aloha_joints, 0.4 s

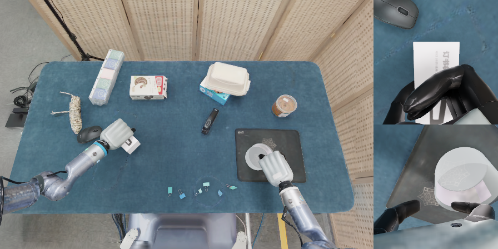R joints 22 -70 3 -105 -68 63 -71, 348 -350 85, 20 -33 -92, 85 52 0, 43, tips 2 93 120, -10 129 144, -18 87 88, -34 86 78, -50 86 70. L joints -52 -75 1 -81 72 41 34, 458 233 61, 13 15 -98, 75 -66 0, 53, tips -8 91 121, 4 134 142, 15 84 91, 30 86 78, 46 87 67. Camera 226 -29 851, 34 0 -94, 1 -100 0
[-0.902, -1.313, 0.010, -1.415, 1.262, 0.723, 0.599, 0.53, -0.008, 0.091, 0.121, 0.004, 0.134, 0.142, 0.015, 0.084, 0.091, 0.030, 0.086, 0.078, 0.046, 0.087, 0.067, 0.384, -1.223, 0.048, -1.829, -1.178, 1.092, -1.239, 0.43, 0.002, 0.093, 0.120, -0.010, 0.129, 0.144, -0.018, 0.087, 0.088, -0.034, 0.086, 0.078, -0.050, 0.086, 0.070]

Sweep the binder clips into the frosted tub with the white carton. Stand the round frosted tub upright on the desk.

[-0.902, -1.313, 0.010, -1.415, 1.262, 0.723, 0.599, 0.07, -0.008, 0.091, 0.122, 0.004, 0.134, 0.142, 0.015, 0.084, 0.091, 0.030, 0.086, 0.078, 0.046, 0.087, 0.067, 0.370, -1.383, 0.030, -1.630, -1.225, 1.095, -1.189, 0.45, 0.002, 0.094, 0.119, -0.010, 0.129, 0.144, -0.018, 0.087, 0.088, -0.034, 0.086, 0.078, -0.050, 0.086, 0.070]
